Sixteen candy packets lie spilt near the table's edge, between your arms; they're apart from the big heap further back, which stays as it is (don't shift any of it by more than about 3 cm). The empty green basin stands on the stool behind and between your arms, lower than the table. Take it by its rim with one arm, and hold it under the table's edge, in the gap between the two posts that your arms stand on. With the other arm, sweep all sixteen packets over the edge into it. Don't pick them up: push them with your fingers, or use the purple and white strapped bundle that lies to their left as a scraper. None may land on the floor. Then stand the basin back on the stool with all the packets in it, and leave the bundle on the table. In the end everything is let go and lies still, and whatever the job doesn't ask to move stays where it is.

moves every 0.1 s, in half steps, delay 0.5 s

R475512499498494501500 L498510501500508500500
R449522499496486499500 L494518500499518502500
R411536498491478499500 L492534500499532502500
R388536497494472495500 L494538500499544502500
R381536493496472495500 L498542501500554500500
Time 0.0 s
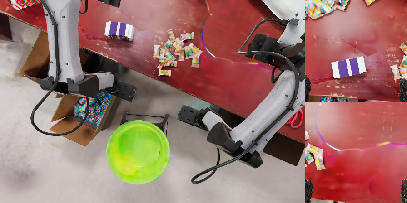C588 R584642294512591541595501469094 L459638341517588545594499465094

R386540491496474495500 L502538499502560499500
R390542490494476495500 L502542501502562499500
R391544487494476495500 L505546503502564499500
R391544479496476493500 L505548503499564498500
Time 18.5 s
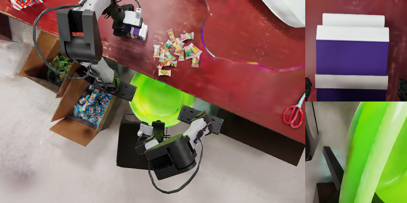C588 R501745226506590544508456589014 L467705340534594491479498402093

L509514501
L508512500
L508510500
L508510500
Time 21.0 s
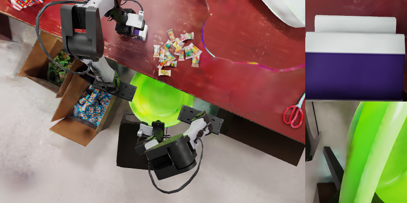C588 R500745226506590544508456589014 L469710340533594490478497402060

L580474521495498497490
L581476525
L582476529499498496490
L584476529
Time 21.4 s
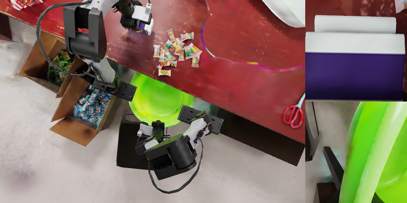C588 R500745226506590544508456589014 L478701344532594491474500404060

L582476529501498496490
L582478529501500496490
L582480529
L578480528
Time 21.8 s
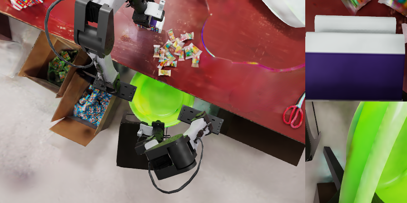C588 R500745226506590544508456589014 L491700347531594488471498404060

L555480521501498496490
L545478517
L539478517
L541478519501498496490
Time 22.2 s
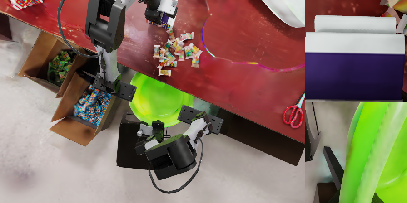C588 R500745226506590544508456589014 L504700351531594488469498405060

L540478515
L533478511501500496490
L528476510
L527474513
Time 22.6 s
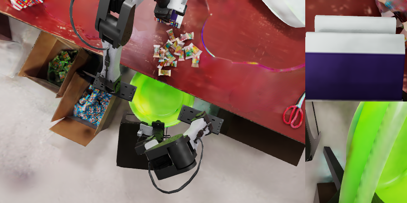C588 R500745226506590544508456589014 L513702354531594487468497405060

L527474513
L527476513503500495490
L524476509
L517476509
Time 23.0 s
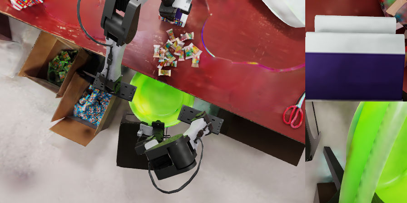C588 R500745226506590544508456589014 L518702355530594487468497405060

L512474507
L511474507
L511474509
L511474509
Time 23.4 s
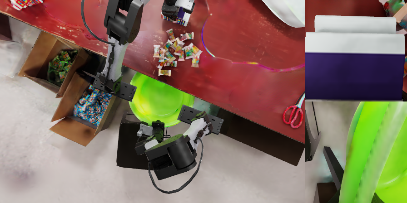C588 R500745226506590544508456589014 L521703356530594487468497405060

L509476508
L507486502
L503492497
L503494497
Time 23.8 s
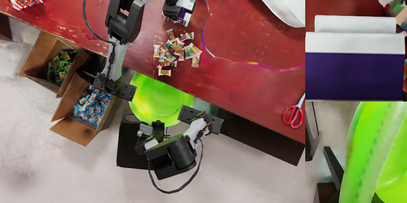C588 R500745226506590544508456589014 L521703356530594487468497405060

L504492499
L504494499
L504494501
L504494501
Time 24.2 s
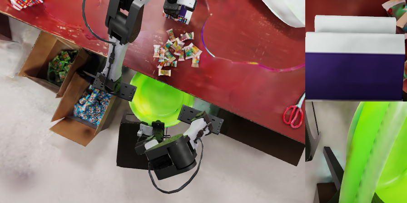C588 R500745226506590544508456589014 L522700357531594488468499405060

L504494501
L504494499
L502494499
L502494501
L501496502
L501496502
hold
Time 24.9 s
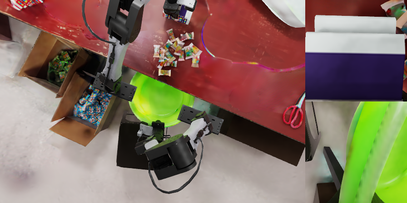C588 R500745226506590544508456589014 L522700357531594488468498405060

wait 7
L489512497500492500490
L476528491500484500490
L474548491500482500490
L480556496502486499490
L493540512508490498490
L498524520509492495490
L497512518508494498514
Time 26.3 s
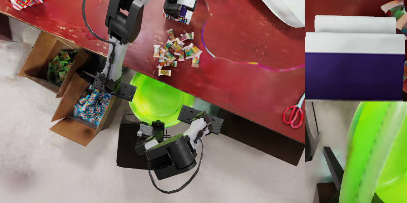C588 R500745226506590544508456589014 L522701357532594487469498405060

L491510513506496498500
L487510506
L487510504501496502490
L484512501499496504490
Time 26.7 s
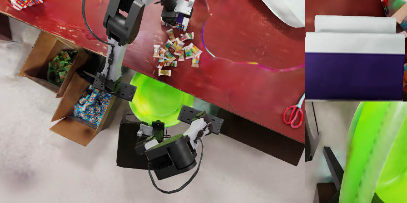C588 R500745226506590544508456589014 L520709353531594486473495404060

L482512501499496504494
L482512501501496504500
L486510502
L490504503
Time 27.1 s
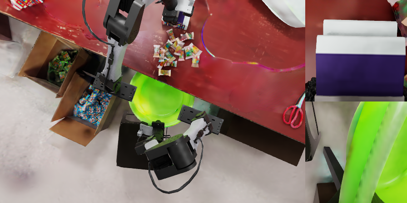C588 R500745226506590544508456589014 L522709355534593489474499404071

L495500489
L489500472
L483502445
L480504427
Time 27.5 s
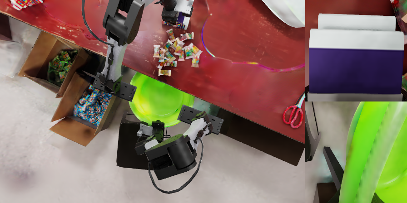C588 R500745226506590544508456589014 L520710355534593489475498403063

L481506410
L486506402
L489508397
L487510397497502503500
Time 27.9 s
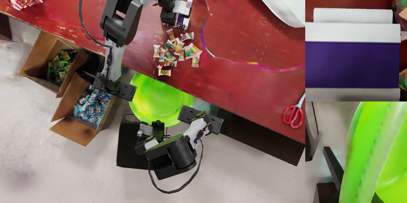C588 R500745226506590544508456589014 L519710353535593491476499403063

L485512398
L483510398495502504500
L481512397495502506500
L480512395495502506500
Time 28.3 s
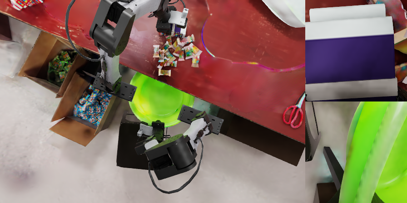C588 R500745226506590544508456589014 L514709340535594492477500403063

L477514392494502506500
L476514394494500506500
L474516395494500506500
L472516396494498508500
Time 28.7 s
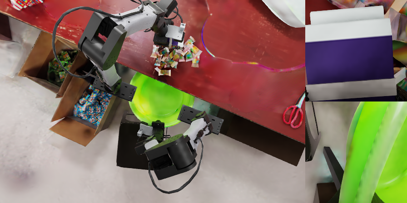C588 R500745226506590544508456589014 L511708326535593493477501403063

L473516399494498508500
L472516402494498508500
L471516406494498508500
L469518407495496510500
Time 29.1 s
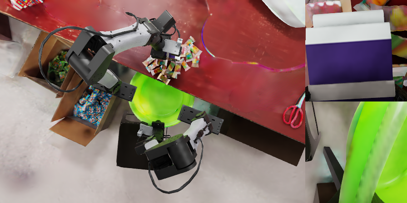C588 R500745226506590544508456589014 L509708310536593493476502403063

L474516429495496510500
L476516451495494512500
L480516477495494512489
L481516485495496512489
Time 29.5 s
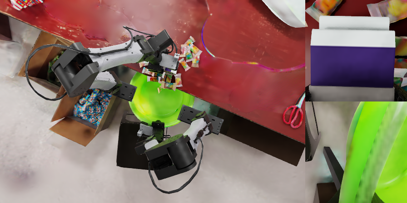C588 R500745226506590544508456589014 L506708295537593493475502403063

L481516487497500511493
L481516487497500511493
L483516486497500511493
L483474493497502511490
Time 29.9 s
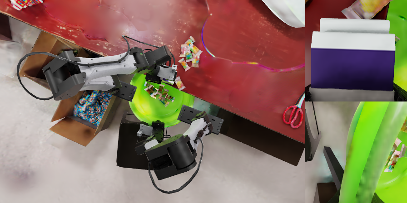C588 R500745226506590543508456590014 L504708285537592492475502403062

L483432499497502511490
L483412541497506509490
L497402587500508500490
L506426628503510495490
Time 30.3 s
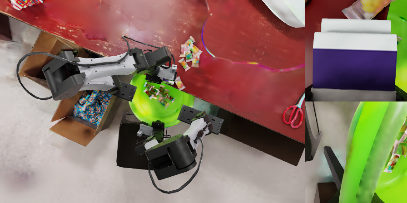C588 R500745226506590543508456590014 L504708285537592493477501403061

L506460634499520498490
L505486632496528499490
L510488635496530495490
L516488641501530489490
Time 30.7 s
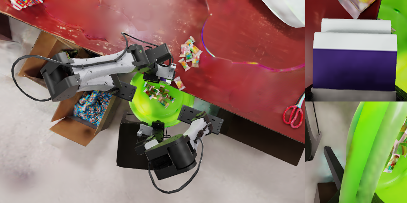C588 R500745226506590543508456590014 L500701287531595491479498402061

L518492645502528487490
L517500631500526487490
L514506613498524488490
L512504580497522490490
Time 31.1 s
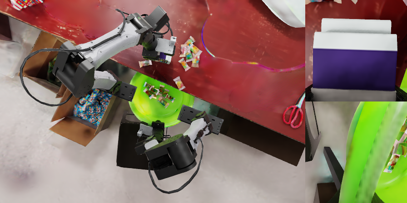C588 R500745226506590544508456589014 L499696311528596492481497402061

L511500557497518490490
L511496530495514491490
L512494513495510491490
L512494505493508492490
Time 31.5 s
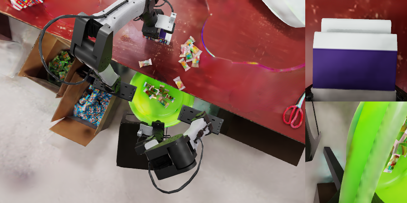C588 R500745226506590544508456589014 L499697334528595491474499403061

L511494503493506492490
L512494505495506491490
L512494507495506491490
L511496507496504493490
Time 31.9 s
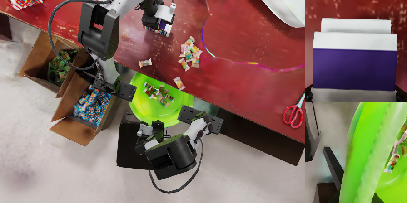C588 R500745226506590544508456589014 L499699343528595490469500405061

L506498505496502495490
hold
hold
hold
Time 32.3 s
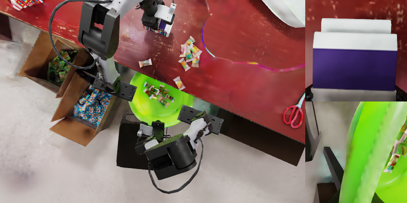C588 R500745226506590544508456589014 L499698343529595488467499406061

hold
hold
hold
L490500486502492499490
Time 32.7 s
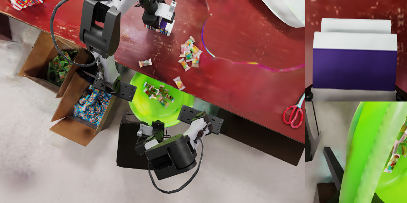C588 R500745226506590544508456589014 L500698344532594487466498406061

L481500472502484499490
L462502445502468499490
L451490429506456498490
L449478430512448498490
L451478438514444498490
L451492442514442498490
L447508443511442501490
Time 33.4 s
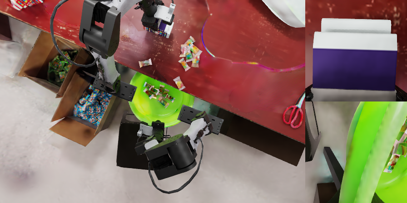C588 R500745226506590544508456589014 L499700340531594484468495405061

L458532467511454503490
L473552494511466503490
L488550516513478502490
L494536527515484502490
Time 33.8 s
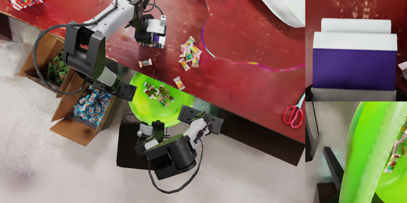C588 R500745226506590544508456589014 L490699325534593490489493401061

L496520528517488501514
L495514525516492504500
L493514517512492505500
L488516510508494506490
